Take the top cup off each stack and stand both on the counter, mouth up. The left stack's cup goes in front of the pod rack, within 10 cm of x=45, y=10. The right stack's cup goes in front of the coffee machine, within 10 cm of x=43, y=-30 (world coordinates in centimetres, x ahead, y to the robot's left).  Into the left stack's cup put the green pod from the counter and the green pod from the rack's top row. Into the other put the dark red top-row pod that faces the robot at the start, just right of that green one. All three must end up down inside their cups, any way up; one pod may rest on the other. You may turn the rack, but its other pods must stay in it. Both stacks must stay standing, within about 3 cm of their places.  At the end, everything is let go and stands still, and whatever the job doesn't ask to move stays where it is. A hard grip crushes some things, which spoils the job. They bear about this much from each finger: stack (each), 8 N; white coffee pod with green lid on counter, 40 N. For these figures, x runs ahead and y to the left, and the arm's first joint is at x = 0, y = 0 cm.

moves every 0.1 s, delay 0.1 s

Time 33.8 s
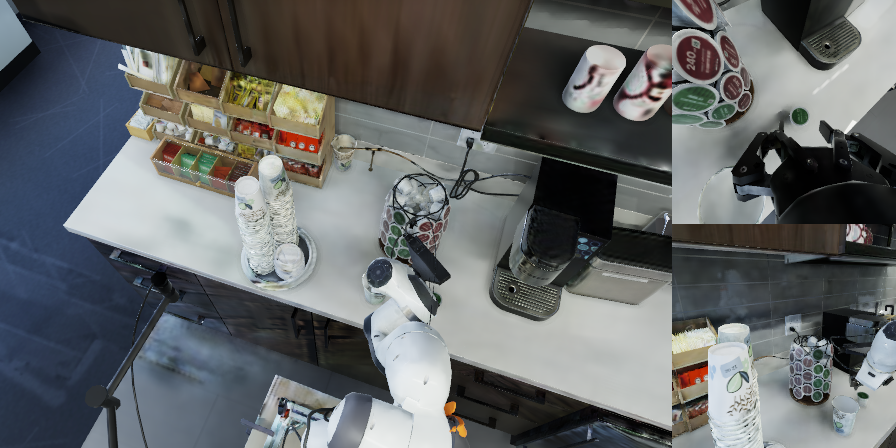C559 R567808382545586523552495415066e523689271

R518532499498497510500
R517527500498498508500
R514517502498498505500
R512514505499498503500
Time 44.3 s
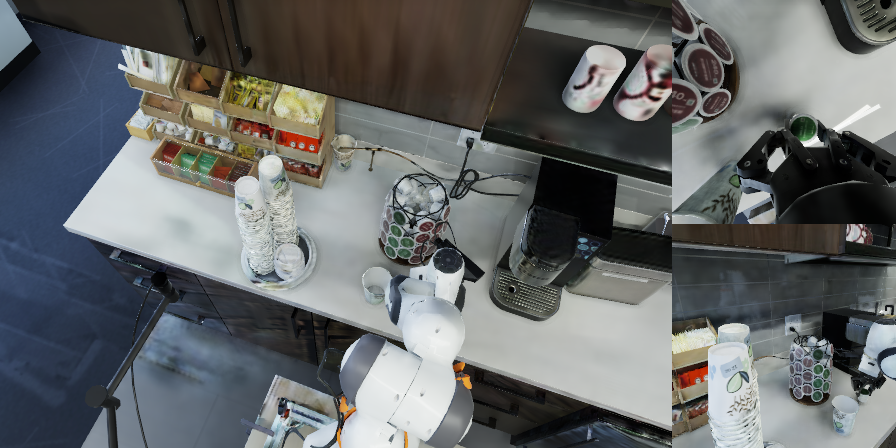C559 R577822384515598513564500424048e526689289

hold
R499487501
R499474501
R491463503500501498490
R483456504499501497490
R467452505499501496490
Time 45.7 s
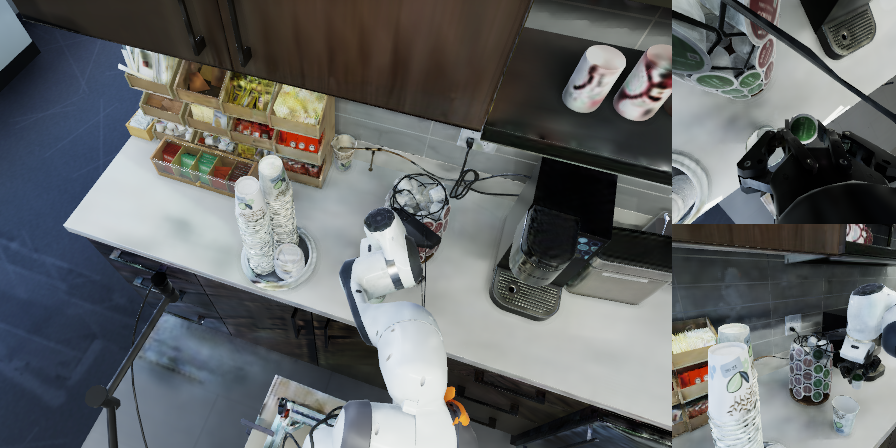C559 R548790388534594505561482423048e524689270

R461502507502498505490
R454504507503498509490
R449509506505498516490
R450513505507498520490
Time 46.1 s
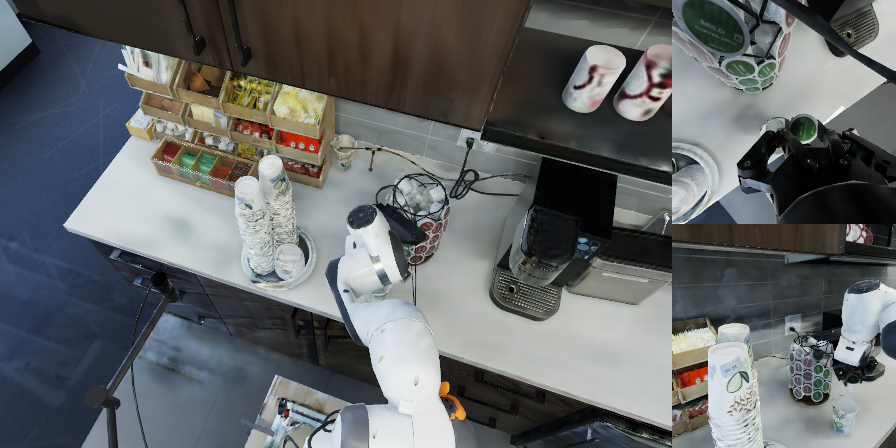C559 R539789390531595507562486423048e524689270

R461514504506498518490
R474520501504498513490e504501497
R483524500502497509490
R487526500502497507490
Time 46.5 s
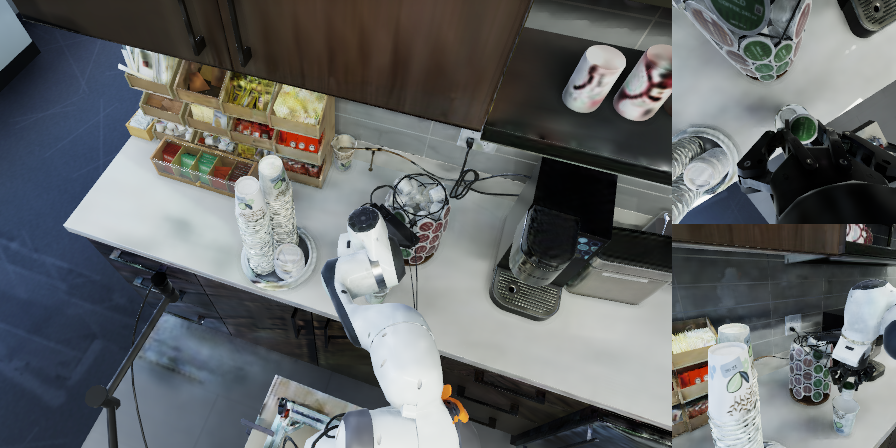C559 R531792390520597511562496422048e525689269

R490526501501497506490
R493524502501497505490
R494522503501497504490
R494521504501497504490
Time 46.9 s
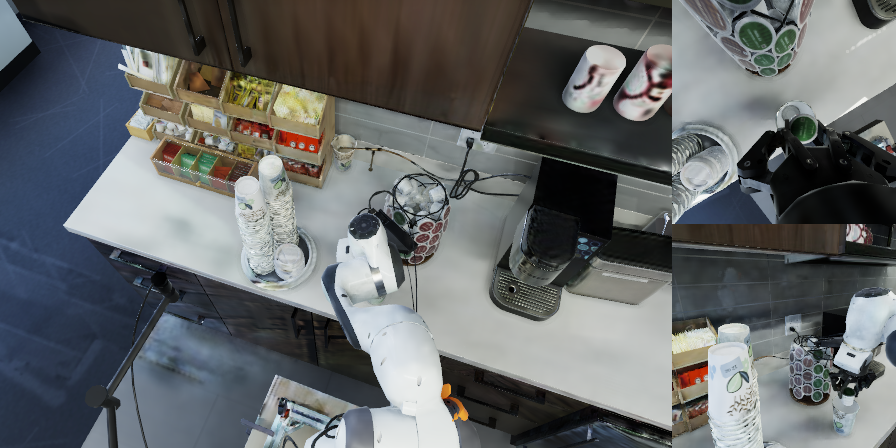C559 R530796390519598512563498422048e525689270

R494520504500497504490
R495520503500498503490
R495517504500498503490
R495515504501498503490
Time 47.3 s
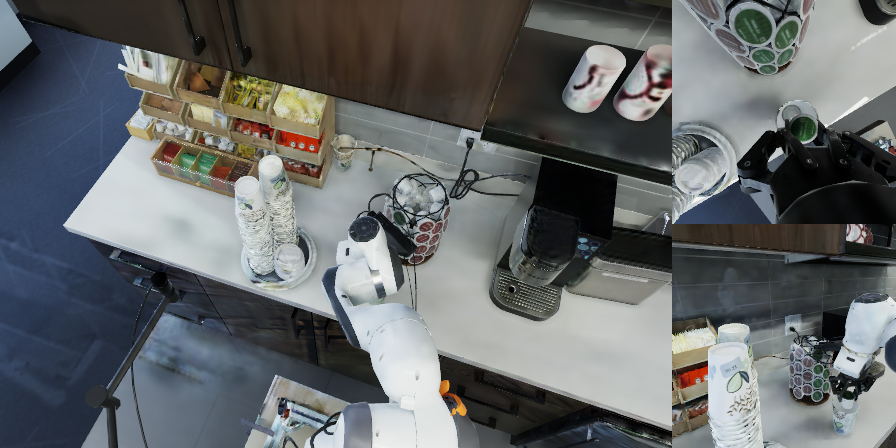C559 R530799390518598512563497422048e525689271

R495512504501498503490
R495511503501498504490
R495510503501498503490
R495510503501498503490
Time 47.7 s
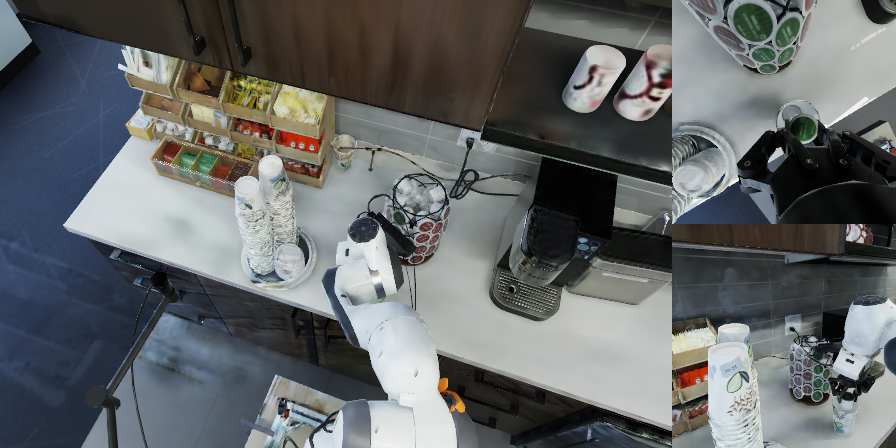C559 R530800390518598512563498422048e525689272

R496509502500498503490
R497506501500498502490
R498503501
hold
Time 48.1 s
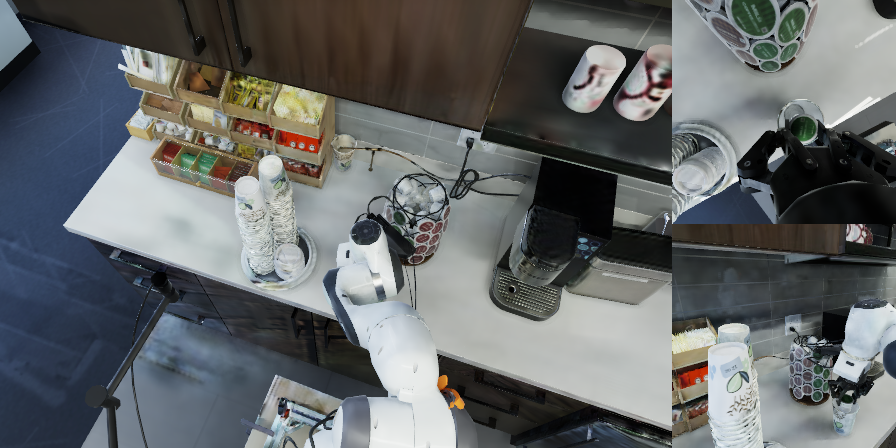C559 R529802390516598513564500423048e524689273

hold
hold
hold
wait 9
R500499500500500500514
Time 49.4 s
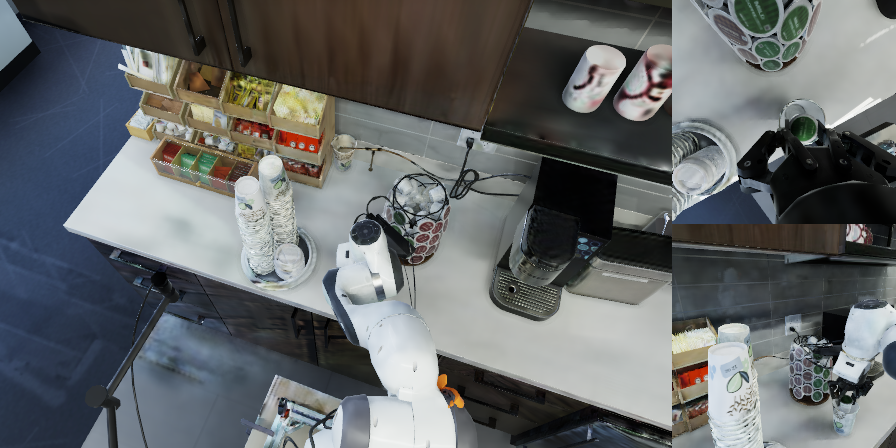C559 R529802391515598513565500424048e524689273

R500499500500500500511
R500499500500500500511
hold
hold
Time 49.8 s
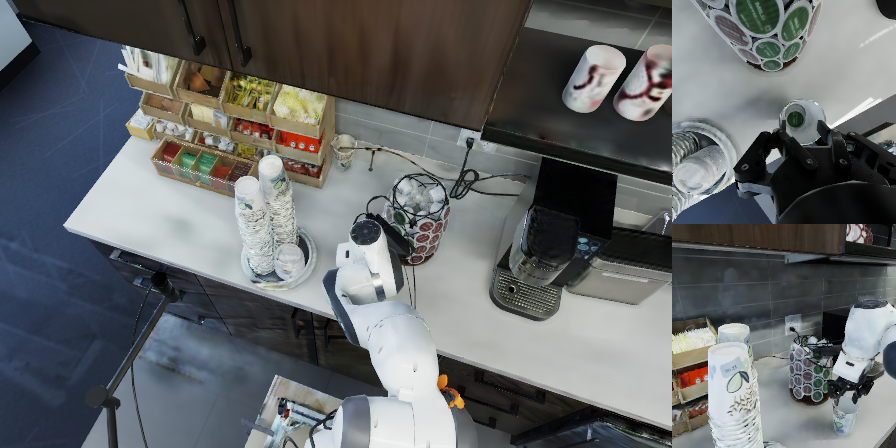C559 R529802391515598513565500424059e525689273

hold
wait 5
R501489499
R501478499
R502474502503500496500
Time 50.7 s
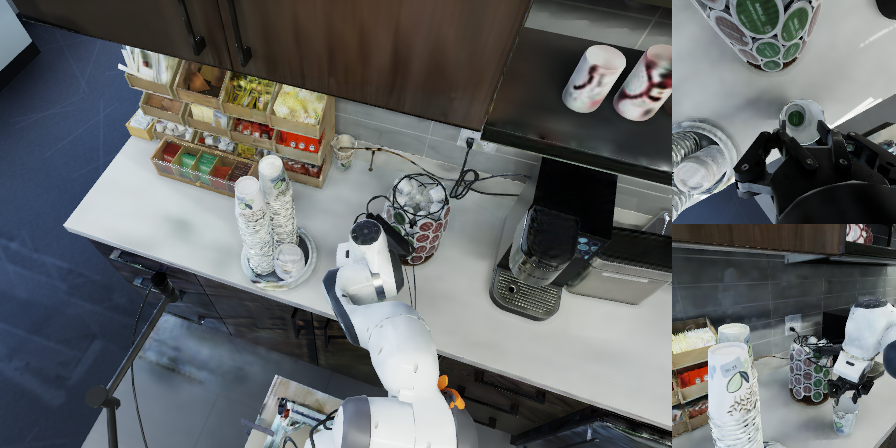C559 R529801390515598513565500424059e525689272

R502474505507500491500
R504475511512499485506
R506475515515500480506
R508476520518500478500
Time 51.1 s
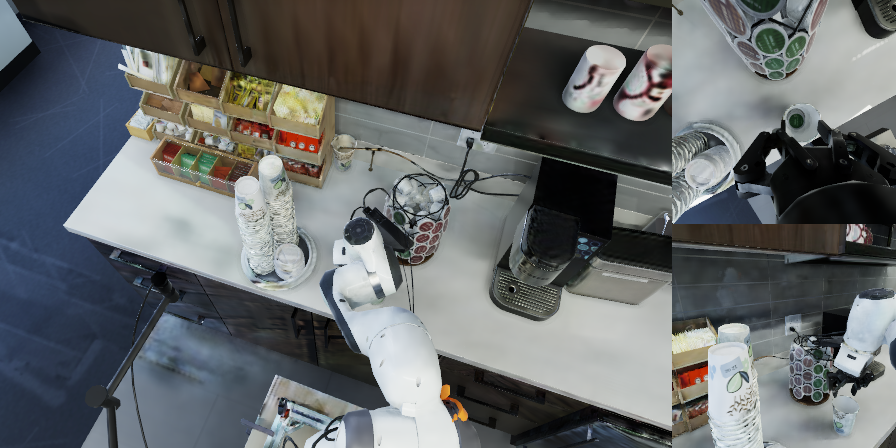C559 R529792394525594522566499425065e524689268

R509476524520499478500
R510476527520499478500
R510476527520499479500
R510476527520499479500
